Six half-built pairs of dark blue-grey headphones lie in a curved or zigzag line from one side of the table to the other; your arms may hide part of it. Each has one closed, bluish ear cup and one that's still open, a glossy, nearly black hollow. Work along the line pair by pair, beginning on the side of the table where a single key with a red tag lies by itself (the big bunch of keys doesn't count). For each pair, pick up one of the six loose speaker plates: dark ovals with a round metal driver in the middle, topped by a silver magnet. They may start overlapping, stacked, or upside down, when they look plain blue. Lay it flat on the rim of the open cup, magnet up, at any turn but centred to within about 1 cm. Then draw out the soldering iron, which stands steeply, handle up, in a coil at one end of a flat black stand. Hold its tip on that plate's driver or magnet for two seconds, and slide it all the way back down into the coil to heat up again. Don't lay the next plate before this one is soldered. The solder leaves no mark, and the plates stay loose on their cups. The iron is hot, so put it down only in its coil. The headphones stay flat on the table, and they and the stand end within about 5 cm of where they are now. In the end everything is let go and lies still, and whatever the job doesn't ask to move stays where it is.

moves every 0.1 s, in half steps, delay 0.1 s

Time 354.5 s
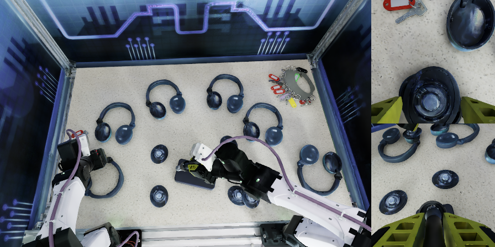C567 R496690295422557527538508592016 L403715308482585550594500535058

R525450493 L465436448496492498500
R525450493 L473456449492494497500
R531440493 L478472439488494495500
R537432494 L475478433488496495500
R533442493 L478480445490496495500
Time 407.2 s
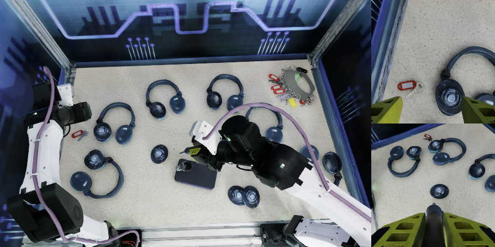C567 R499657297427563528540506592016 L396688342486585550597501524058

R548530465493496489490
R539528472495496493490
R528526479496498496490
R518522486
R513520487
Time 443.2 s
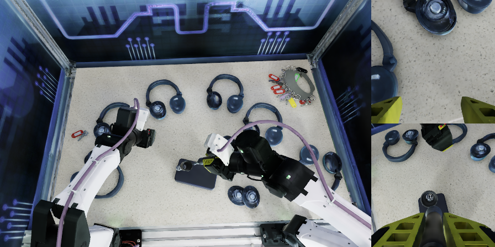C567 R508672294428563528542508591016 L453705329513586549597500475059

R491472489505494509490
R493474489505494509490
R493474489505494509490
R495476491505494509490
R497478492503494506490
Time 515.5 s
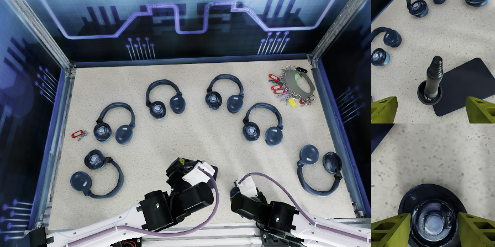C567 R543723273483588544593500537044 L497685290522566572574537443068

R518422524505510513490 L420460514496490500500
R538434526503512508490 L418466532492492499500
R540448520502508504490 L434478533492498501500
R550458523502508504490 L446482533490504501500
R556460526502508504490 L458482534490508499500
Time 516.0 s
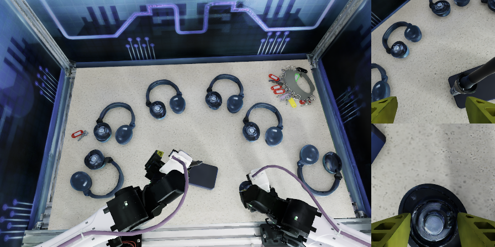C567 R551715277485587546596502527044 L482676295520565574580533450068

R559460530503508506490 L460480538490508497500
R561466529504506504490 L470474533492510495500
R561470529504504504490 L483468526495512493500
R561472531504502502490 L491462525497514492500
R539474526506494505490 L498464516499512492500
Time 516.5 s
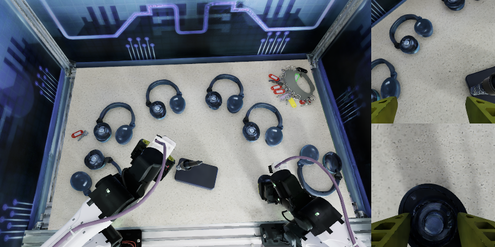C567 R568712282493588546599502510044 L472675303518568571582529451068

R537472530508492505490 L503470510499512494500
R543470535510494505490 L507472507501510494500
R558468542512500503490 L505472511501508494500
R540466542514494501490 L503472508501506494500
R539462550516492502490 L507474507500506496500
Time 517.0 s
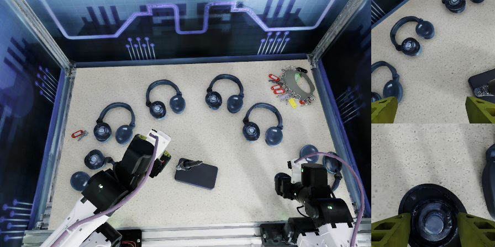C567 R583714283499591542600502498044 L470674306521569569582527449068

R548454561522494500490 L510476503502506496500
R569450570524502501490 L510478501500506498500
R555450570526498497490 L510480501
R559448574527496495490 L510480501
R570448578529498493490 L508488503
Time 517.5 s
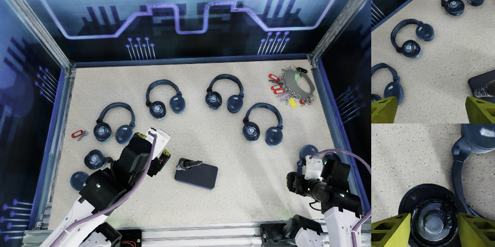C567 R593714285500593538599504490044 L470671306523568570581526448068

R590448580527506493490 L504500500
R575450574527502491490 L502508500
R575450574527502489490 L500506500
R583450575527504489490
R601450577525510489490
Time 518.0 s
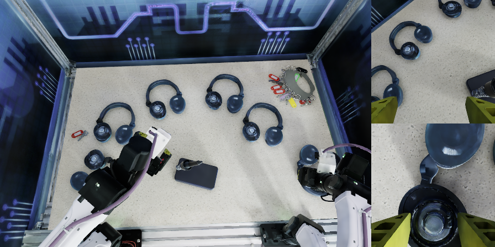C567 R605714289502593537598505483044 L471671306524569569580525446068

R585452571526506487490
R587456569526506487490
R591462570524508486490
R595466568524510486490
R595470568524508484490
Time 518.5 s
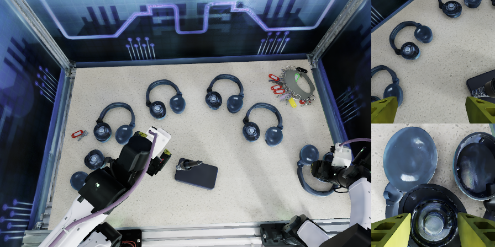C567 R618714295506593536596504473044 L471670306524569569580525446068

R590472564524508484490
R580472559522506484490
R571474556522504484490
R565478553520502484490
R557474548520502486490
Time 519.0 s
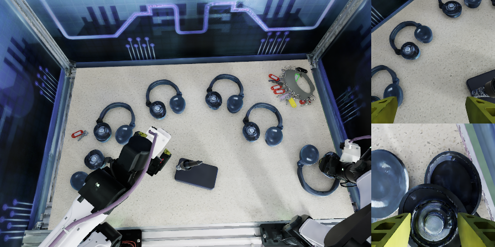C567 R627717298509593537595504468044 L471670306524569569580525446068

R552474546520500486490
R546474541520500484490
R542472541520500486490
R538472538520500486490
R535472534517500488490
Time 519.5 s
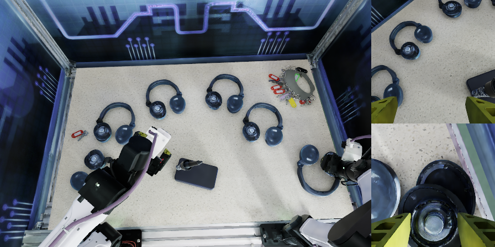C567 R630719300510592538594503467044 L471670306524569569580525446068

R533474532515500490490
R531480531515500490490
R531486529515500490490
R527490529513498491490
R524496525513498491490
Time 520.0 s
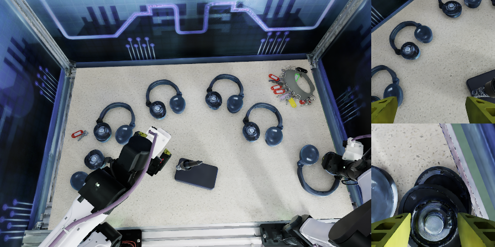C567 R631719301512591540594502467044 L471670306524569569580525446068

R520500522511498493490
R518500520511498493490
R516498518511498495490
R514494518511498495490
R514492516511498495490
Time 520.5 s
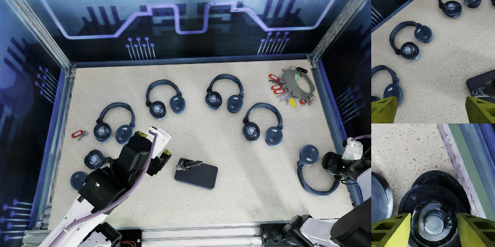C567 R632720302513590541594501467044 L471670306524569569580525446068

R512492517509498495490
R510492515509498495490
R508492515508498497490
R507494511506498499490
R503496506
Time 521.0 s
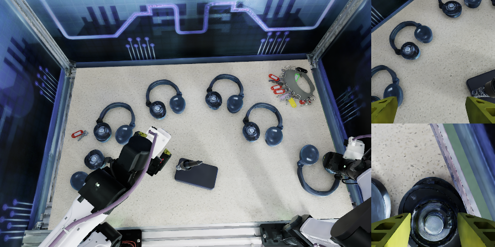C567 R634719304515589543594500467044 L471670306524569569580525446068

R502498504
hold
hold
hold
R500498502500500498516
